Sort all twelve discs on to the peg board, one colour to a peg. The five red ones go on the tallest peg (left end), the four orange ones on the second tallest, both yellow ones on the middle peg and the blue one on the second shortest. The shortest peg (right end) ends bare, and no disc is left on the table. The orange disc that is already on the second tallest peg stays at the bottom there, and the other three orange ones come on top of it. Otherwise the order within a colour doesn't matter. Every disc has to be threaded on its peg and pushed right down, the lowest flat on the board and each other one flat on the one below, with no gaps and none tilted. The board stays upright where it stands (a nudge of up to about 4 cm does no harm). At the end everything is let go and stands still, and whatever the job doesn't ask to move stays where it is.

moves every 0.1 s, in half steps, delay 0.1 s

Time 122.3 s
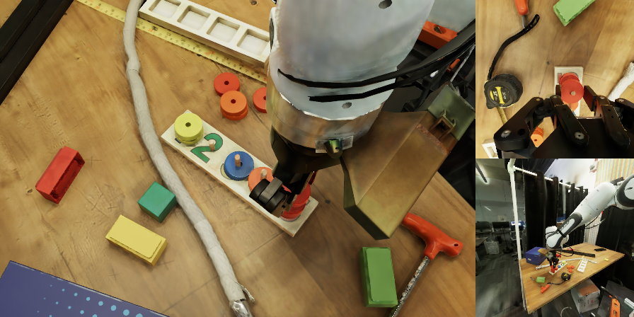C563 R516624302501600500436500423035e569500391

R502496502
R502496502
R502496502
R502496502
R502496502
R502496504
R502496504
R502496504
R502496504
R504498504
R504498504
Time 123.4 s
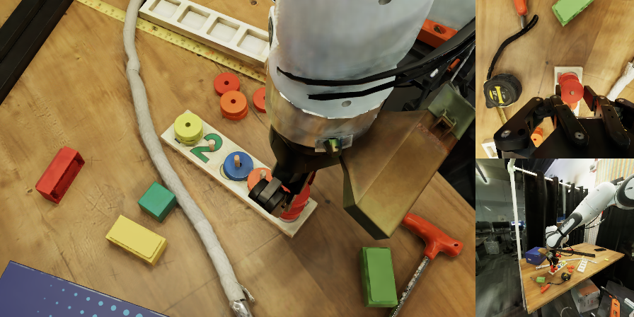C563 R516624301500600500436500423035e569500391

R504500504
R504500504
R504502504
R504502504
R504500502
hold
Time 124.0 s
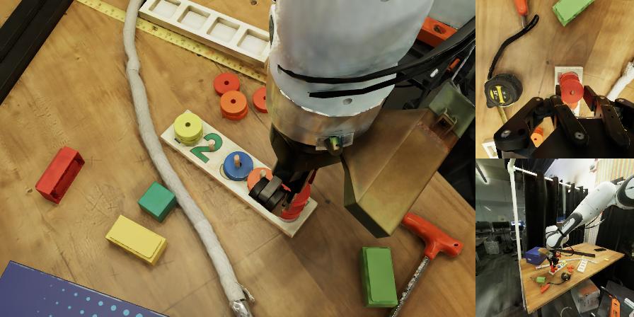C563 R516624302501600500436500423035e569500392

hold
R502512502
R504524504
R504532502
R500536498
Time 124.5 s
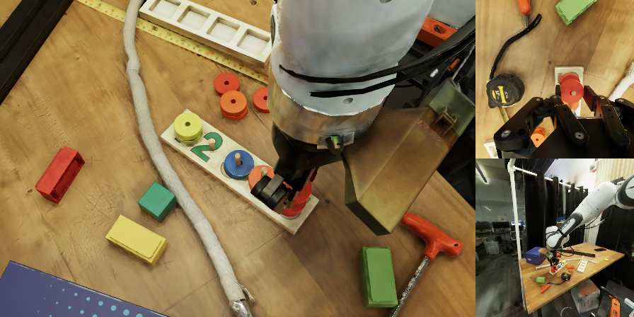C563 R517625303501600501436501423035e569500392

R497534492
R493534487
R493528485
R493522485
